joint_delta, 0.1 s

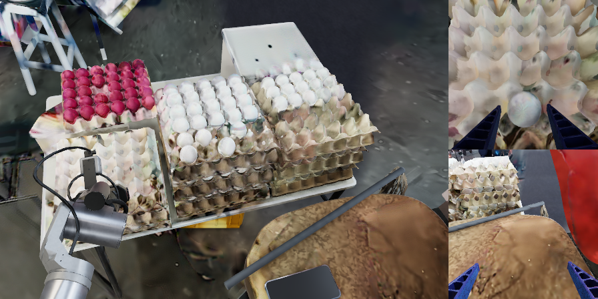R joints 42 -55 -7 -133 -23 2 -65, 334 -318 272, 92 26 -29, 26 -97 -3, 103. L joints -25 52 -7 -67 35 44 64, 529 537 156, 66 27 -71, 38 -93 0, 56. Camera 126 224 953, 60 2 -80, 12 -99 6

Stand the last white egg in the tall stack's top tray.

L497495497510496492503501
